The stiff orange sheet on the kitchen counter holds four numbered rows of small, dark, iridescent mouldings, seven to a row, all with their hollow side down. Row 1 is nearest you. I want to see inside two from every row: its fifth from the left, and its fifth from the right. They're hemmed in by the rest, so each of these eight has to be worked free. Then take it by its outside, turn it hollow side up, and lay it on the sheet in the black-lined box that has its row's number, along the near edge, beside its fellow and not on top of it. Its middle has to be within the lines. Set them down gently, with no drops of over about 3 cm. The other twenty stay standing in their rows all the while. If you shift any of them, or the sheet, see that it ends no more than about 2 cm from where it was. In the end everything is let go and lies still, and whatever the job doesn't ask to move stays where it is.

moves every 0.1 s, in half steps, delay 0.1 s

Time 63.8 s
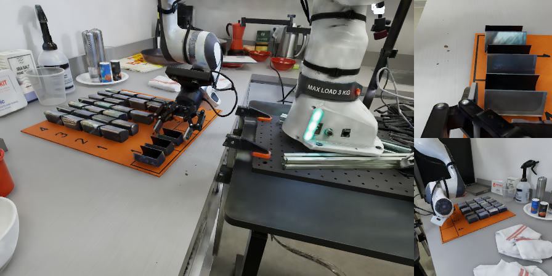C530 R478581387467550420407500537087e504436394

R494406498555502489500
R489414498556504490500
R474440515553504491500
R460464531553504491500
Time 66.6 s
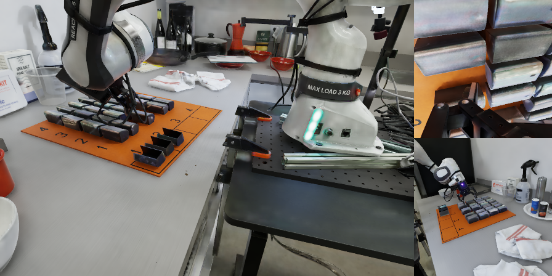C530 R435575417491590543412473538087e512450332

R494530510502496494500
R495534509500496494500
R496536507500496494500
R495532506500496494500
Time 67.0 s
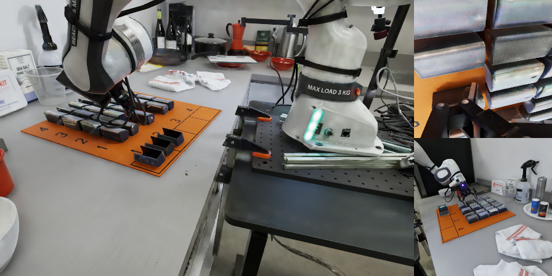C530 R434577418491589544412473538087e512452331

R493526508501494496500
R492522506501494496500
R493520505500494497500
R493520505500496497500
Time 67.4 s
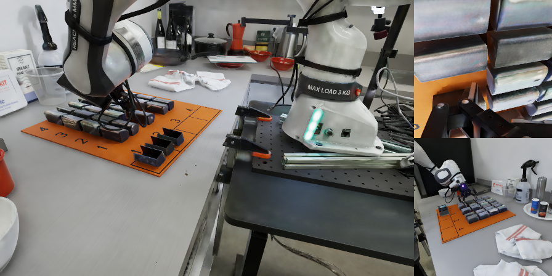C530 R434578418492589544412473538087e511453331

R495520506500496497500
R493516508
R495510509
R495504506
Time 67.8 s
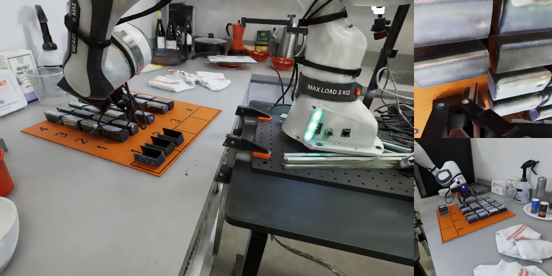C530 R434580418492590543411474538087e510454332

hold
hold
hold
hold
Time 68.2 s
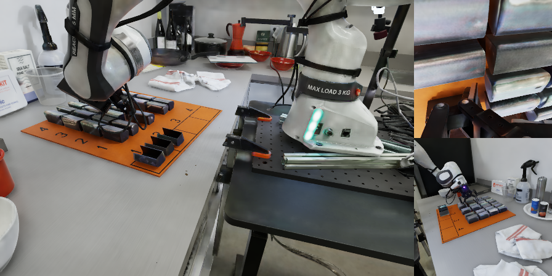C530 R433581419492589544411474537087e509455333

hold
R504498498
R504498498
R504498498
R504498498
R504498498
R503500497498500499486
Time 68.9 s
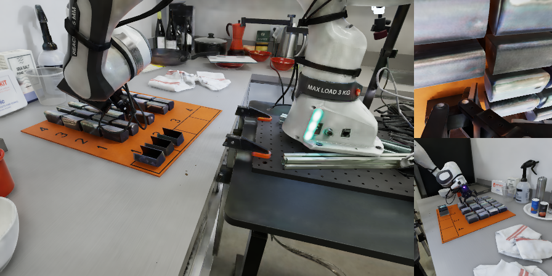C530 R433581419492589544411474536087e509455333

R502504494498500499486
R502508494498500499489
R504510495
R507508495
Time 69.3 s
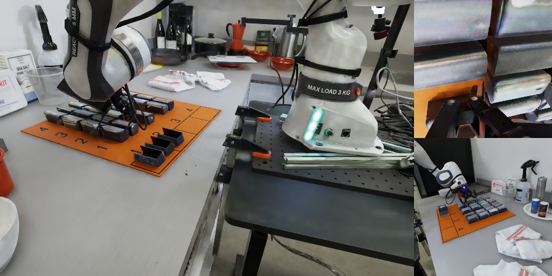C530 R433581418492590544410474536073e509455333

R511506496
R517504496
R522502493
R525500490
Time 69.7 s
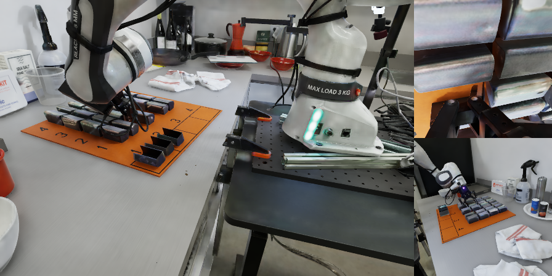C530 R435582418493590544410475536073e509455333

R527498487
R523496486
R516496488494502492500
R509496492490502484500
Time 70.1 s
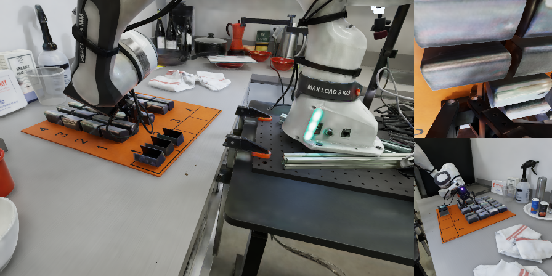C530 R438583417493589545410475535073e510454332

R504498495487504475507
R498496499484504470507
R493492502484504470505
R492490503484504470500
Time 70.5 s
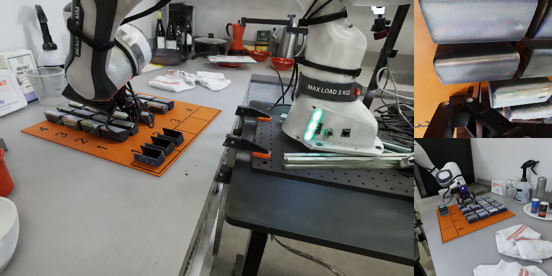C530 R439583416503591541407487536081e510454333

R492488503487504478500
R493488502490504484500
R498492499494502489471
R504496495495502493471
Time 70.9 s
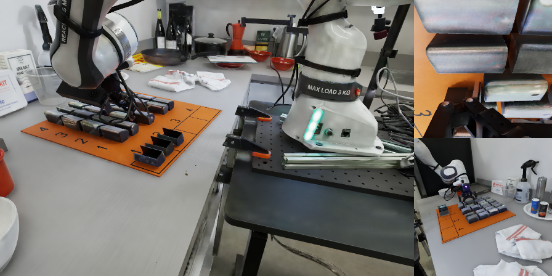C530 R438582417512592536407497537079e508453336

R504496495497502495474
R504496495497502495483
R504498495497502495487
R504498495497502495487
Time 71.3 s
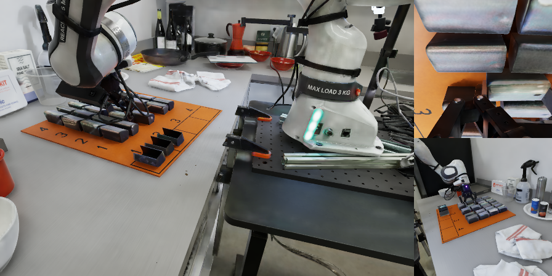C530 R438582417512592536407498537064e507453336

R504498495497504495487
R504498495495504496490
hold
hold
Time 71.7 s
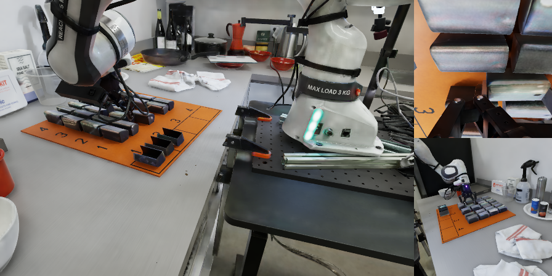C530 R439581416514593535407500537064e507453336

hold
hold
hold
R497488497
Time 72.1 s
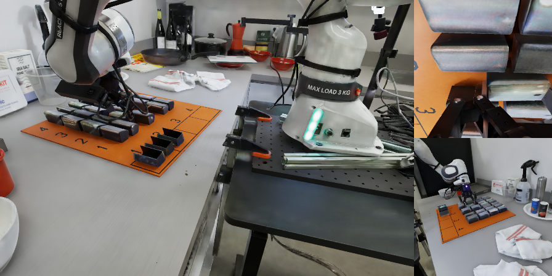C530 R439581416515593534407501538064e507453337

R495478490
R493450486496500502490
R493426483490500505490
R509416481478500510490
R526414480466498515490
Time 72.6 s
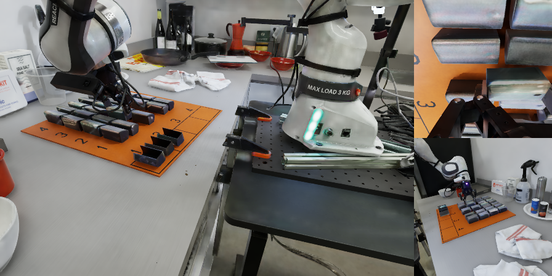C530 R437575416514594532408500538064e509449338

R555436476455498519490
R576458471448500521490
R583478469445500524490
R586490468445500527490
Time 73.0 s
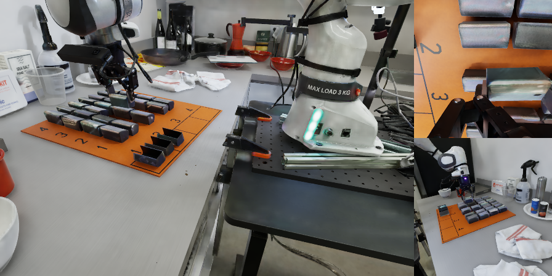C530 R443566414508599514407503538064e514434347

R584496464447500528490
R583494466448502529490
R581492467451502529490
R580492472454502529490
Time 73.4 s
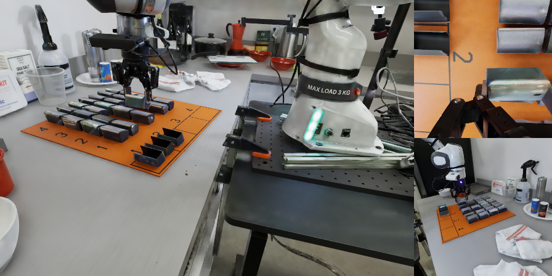C530 R454566411498599486407504537064e519421364

R583494472454502526490
R583494469452502525490
R582496470453504523490
R579498470453504523490
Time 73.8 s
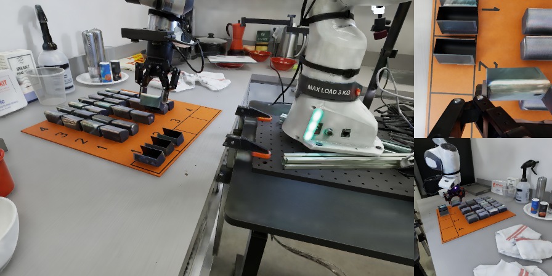C530 R466565408487591461407502536064e525415377

R572504472455504522490
R565510474455504522490
R555532479456504520490
R550556485456504517490
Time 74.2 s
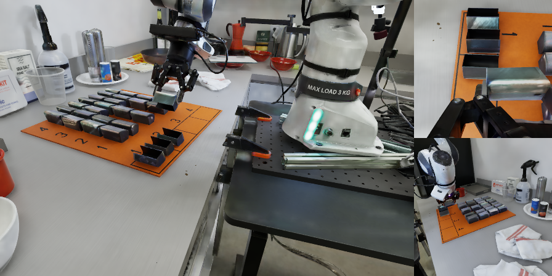C530 R475562404476575439407499536064e526415387

R543582493458504514490
R537600497458502511490
R527606500468502507490
R520606501476500500490
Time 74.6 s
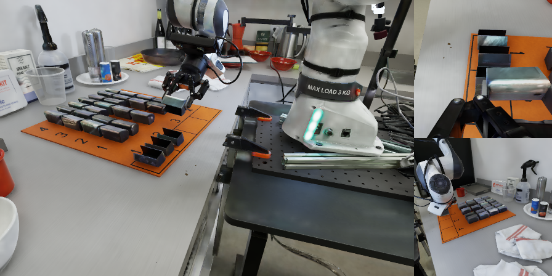C530 R481565402467555423407497538064e516423396

R513596501487500497490
R507584498494500495490
R504566498500500494490
R506554500502502494490
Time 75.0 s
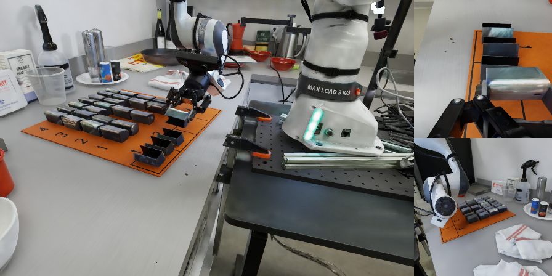C530 R482574402466547418407498537064e507436403

R507546501504502493490
R509542502504504493490
R509542502502504494490
R510542501502504494490
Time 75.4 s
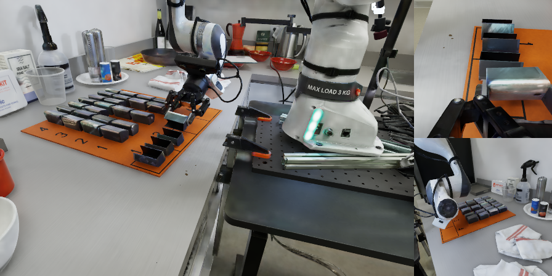C530 R482576402467547418407498536064e505438403

R513542501502504494490
R513542501504504493490
R510540498504504493524
R510538495504504493524
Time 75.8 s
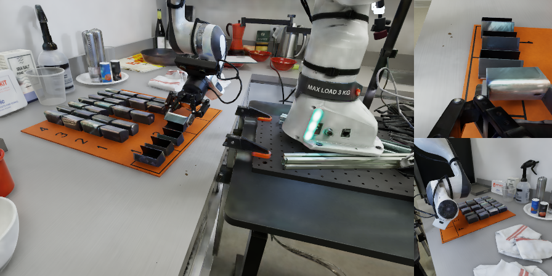C530 R481577402467546418407498536064e505439403

R510536495505504491523
R511534496508504491515
R513534498522504484506
R514534499537504479500
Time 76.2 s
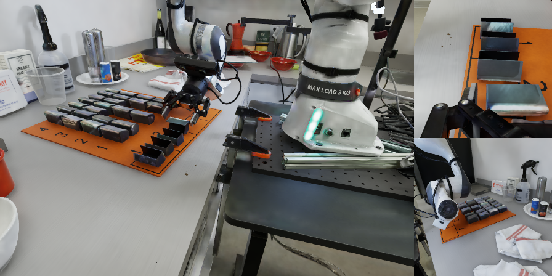C530 R481578402466547418407497537088e505438402

R515532498549504474500
R515522495553504469500
R518512494556506469500
R521508497556508469500
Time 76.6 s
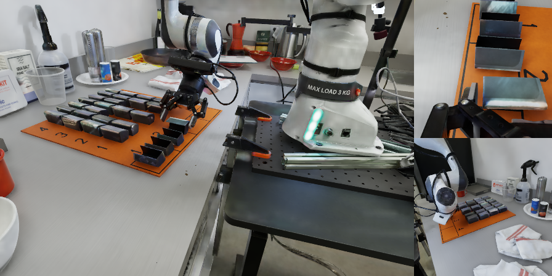C530 R480581402472564429406497534088e507433394

R526506501555510471500
R530506505556512472500
R532504509555512473500
R535504512555512473500
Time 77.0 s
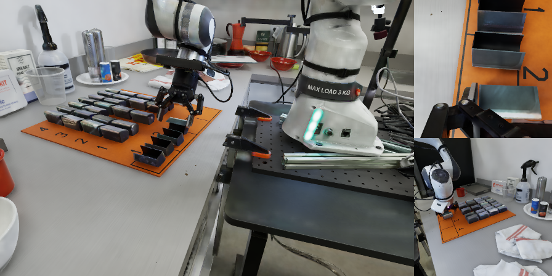C530 R479581402480583448406498533088e513424381

R535502515556512475500
R534502516556512475500
R534502519558510476500
R534504519558508476500
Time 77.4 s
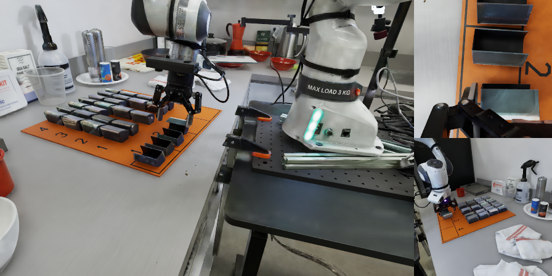C530 R479581402488595470406499535088e518420371

R534504522555506476500
R533506523551506478500
R530508526537506485500
R529508533528506490500
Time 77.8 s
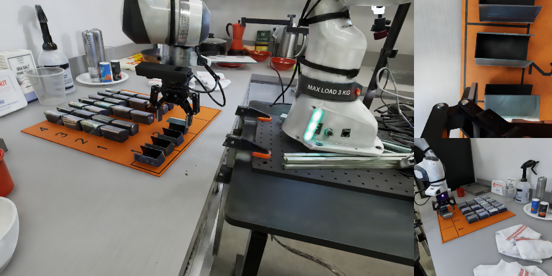C530 R480580400496599490406500535088e521420362

R528508538519506493500
R527506539517506493500
R524504537515506495500
R524504534514506496500
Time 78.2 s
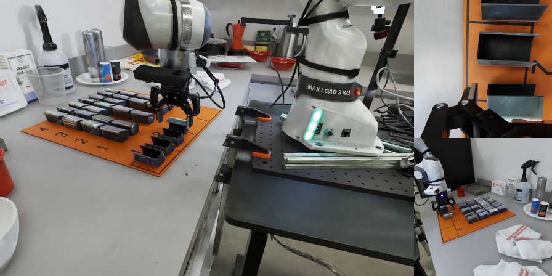C530 R481581401498600494407501536088e521421359

R520504526511504496500
R514504515508502497500
R506502505
hold
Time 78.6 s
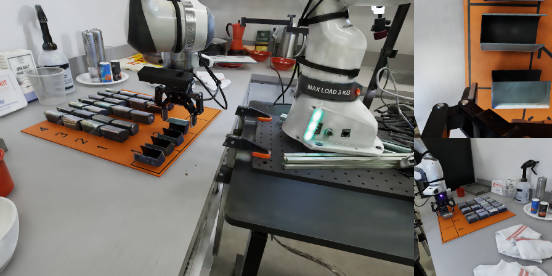C530 R484581404500600499408501538088e521422358

hold
hold
hold
hold
